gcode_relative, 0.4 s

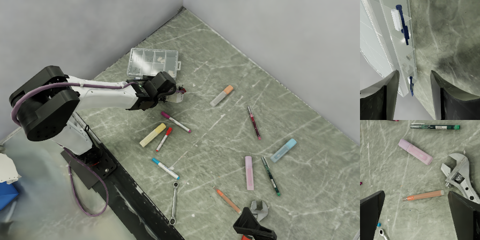R 239 -220 142, 86 17 -48, -12 -86 -50, 89. L 341 371 35, 50 46 -73, -57 -46 -68, 43. Camera 162 4 748, 21 22 -95, 72 -69 0

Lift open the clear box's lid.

T2 G91 G1 X-0.3 Y0.5 Z0.1 A0.1 B-0.2 C-0.3 S44.1
